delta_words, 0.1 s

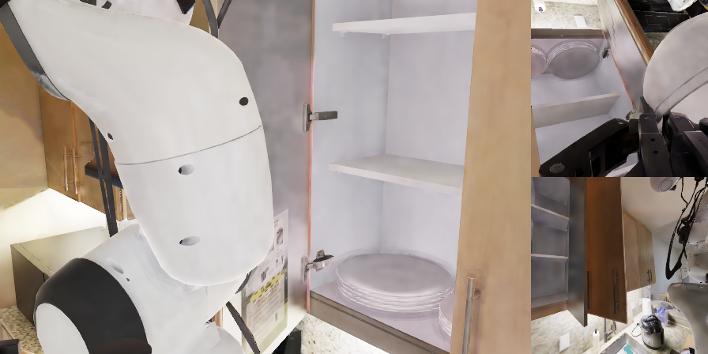R -95 -73 625, 13 68 72, -82 -33 47, 8. Camera 545, 0 21 98, 100 0 0

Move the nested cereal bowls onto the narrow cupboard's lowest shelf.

R left 28 up 1 away 100 tipnear 3 cw 6 tipleft 1 close 8
